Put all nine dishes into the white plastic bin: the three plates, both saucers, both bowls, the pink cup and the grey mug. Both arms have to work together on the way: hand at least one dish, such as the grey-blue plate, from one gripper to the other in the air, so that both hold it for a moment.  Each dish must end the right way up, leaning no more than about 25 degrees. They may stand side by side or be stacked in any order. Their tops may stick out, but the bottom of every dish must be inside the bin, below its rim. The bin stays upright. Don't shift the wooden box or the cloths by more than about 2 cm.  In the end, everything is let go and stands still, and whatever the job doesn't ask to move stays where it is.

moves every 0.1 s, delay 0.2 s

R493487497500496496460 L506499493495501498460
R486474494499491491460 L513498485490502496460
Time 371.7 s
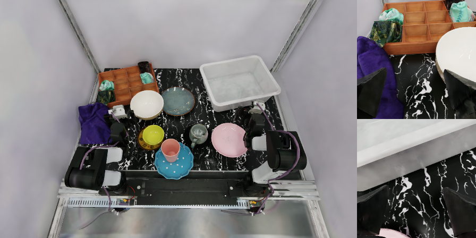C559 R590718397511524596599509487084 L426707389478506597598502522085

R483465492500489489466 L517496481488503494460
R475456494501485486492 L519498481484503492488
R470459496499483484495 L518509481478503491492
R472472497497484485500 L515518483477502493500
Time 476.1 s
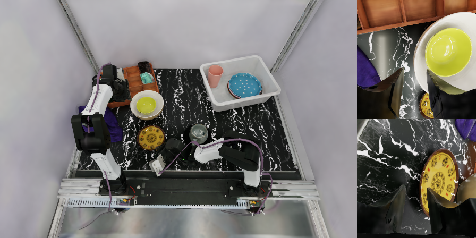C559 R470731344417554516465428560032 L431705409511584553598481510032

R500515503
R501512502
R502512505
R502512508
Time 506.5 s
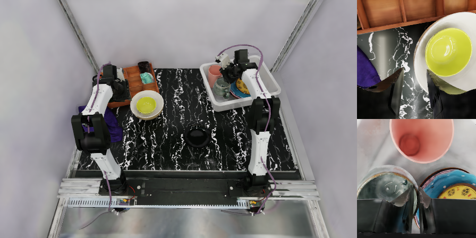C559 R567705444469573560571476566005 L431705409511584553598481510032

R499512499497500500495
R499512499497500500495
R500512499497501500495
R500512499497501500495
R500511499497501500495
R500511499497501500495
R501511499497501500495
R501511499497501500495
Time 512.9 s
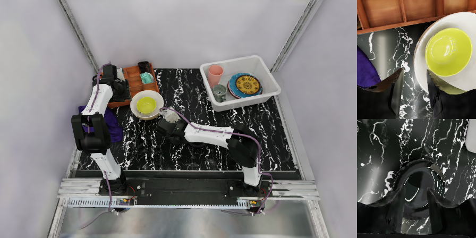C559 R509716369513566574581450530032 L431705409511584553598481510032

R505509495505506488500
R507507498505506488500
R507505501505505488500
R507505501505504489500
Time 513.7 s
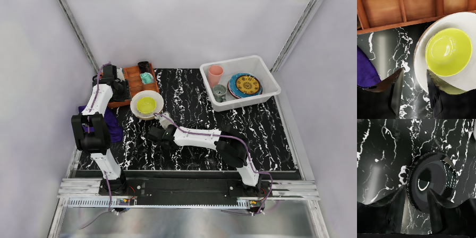C559 R503720364519566573582449525032 L431705409511584553598481510032

R513502505505502488500
R513501506505502489500
R512501507505502489500
R512501507505502489500
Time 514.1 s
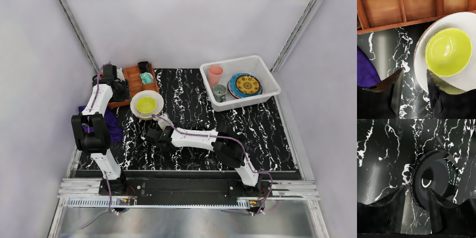C559 R502720363520565573582448524032 L431705409511584553598481510032

R511501506505501490500
R510499505504501492500
R507496504503501495500
R504496502502500497500
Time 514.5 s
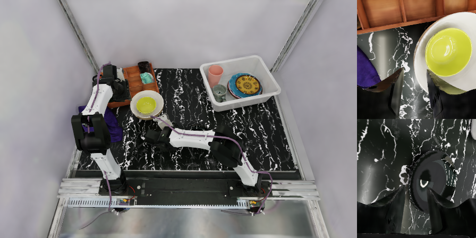C559 R504722364524562574579443522032 L431705409511584553598481510032

R501498502
hold
hold
hold
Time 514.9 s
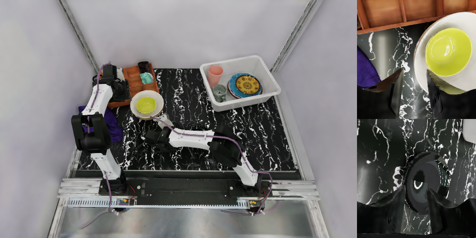C559 R505720365527559576577440520032 L431705409511584553598481510032

hold
R500515500
R501530500
R502539500
R502544500
R500536500
R498528501
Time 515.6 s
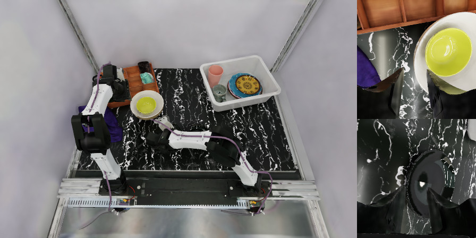C559 R506727365528559576576439520032 L431705409511584553598481510032

R498519501501500503500
R498514501
R505513501
R512514502
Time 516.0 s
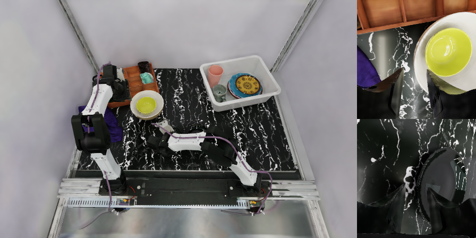C559 R506733365527558576576439519032 L431705409511584553598481510032

R516515501497500501490
R516515498495499502490
R512514497493500502485
R509512497492500502492
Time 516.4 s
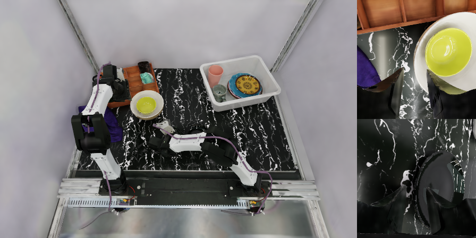C559 R507733366527554580576437517026 L431705409511584553598481510032

R505512496492500503495
R504510496493500502500
R504510495493500502500
R504510495493500503500
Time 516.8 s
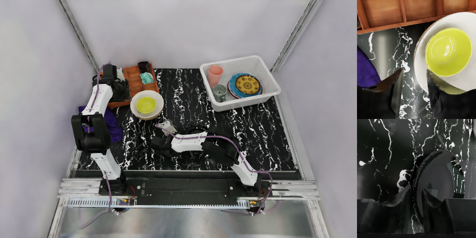C559 R509734367527554579576437517015 L431705409511584553598481510032

R504510495493500503485
R504510495493501503485
R504508496494501502491
R502507496495501504493
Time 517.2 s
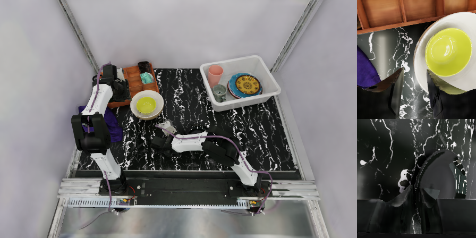C559 R509735367527555579575437518009 L431705409511584553598481510032

R501507495495501504493
R499507495495501504493
R497507496495501505493
R496506496496501505493
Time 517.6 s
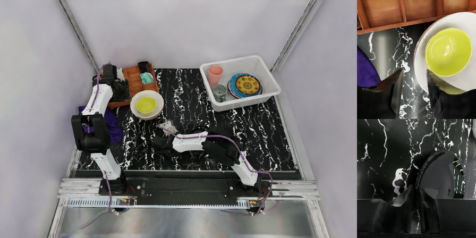C559 R511735367528555579574435519008 L431705409511584553598481510032

R496506496496501505493
R496506496496501505493
R496504496496501505493
R496502496496501505493
R496486496496501505493
R496470496496501505493
R497451496496501505493
R496434497498500506494
R499421499500499506500
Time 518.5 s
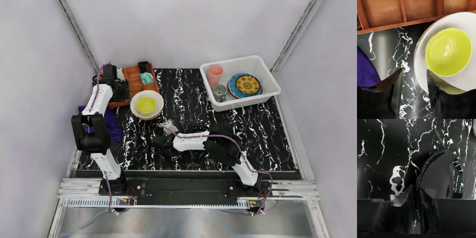C559 R512733366529558576574436521006 L431705409511584553598481510032

R505409501503497504500
R510424503504497500500
R516422505505496498497
R520421506504495496497
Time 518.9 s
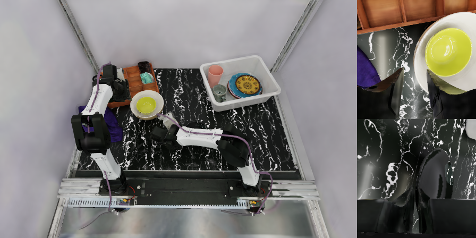C559 R510717365522565573580445524004 L431705409511584553598481510032

R527420514504494495497
R523432514505495496497
R528433519506495497497
R530444524505494496497
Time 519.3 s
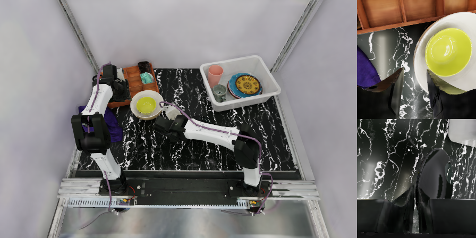C559 R514701366520566572581447526004 L431705409511584553598481510032

R531450529505494496497
R532452532506494497497
R530455536507493499497
R528459537507492500497
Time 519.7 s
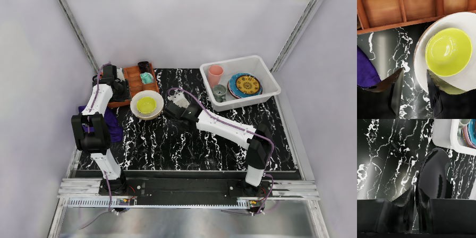C559 R523691372519568571580447529004 L431705409511584553598481510032

R527464538507492500497
R527469539507493499497
R526473540507493499497
R524474540508492499497
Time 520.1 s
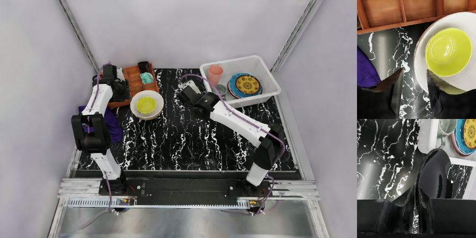C559 R534685384516569570581450532004 L431705409511584553598481510032

R525475541508492500497
R525473541509492501497
R524472542510492501497
R524473543510492501497
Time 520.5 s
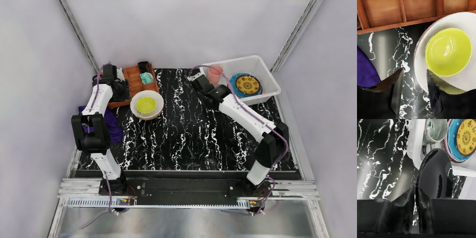C559 R543686394513572568580452536004 L431705409511584553598481510032

R523475544510492501497
R522477544510493501497
R522480547510493500497
R521483550510493500497
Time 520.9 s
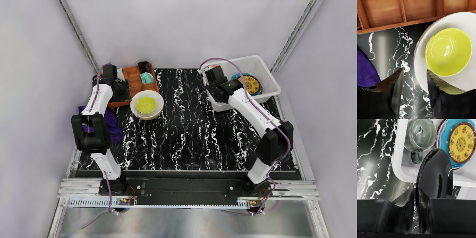C559 R552685402509573568580455538004 L431705409511584553598481510032

R519484551511492500497
R520485552511493500497
R521484552512493500497
R521483553513493500497
